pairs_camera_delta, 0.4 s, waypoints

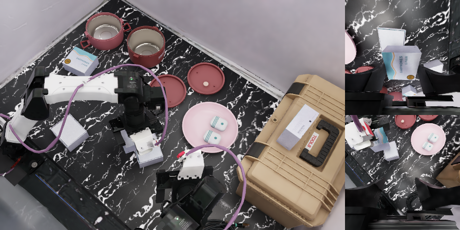R 20 187 965, -16 -43 89, 99 -5 15, 92. L -124 56 1110, 1 70 71, -91 30 -28, 89. Camera 1131, 3 -45 -89

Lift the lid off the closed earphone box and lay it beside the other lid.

R: position x=-4 y=-7 z=+9 rotation rx=+1.0 ry=-0.9 rz=-0.2 grip=+1 | L: position x=-128 y=-103 z=+40 rotation rx=+2.5 ry=-4.9 rz=-18.9 grip=-5
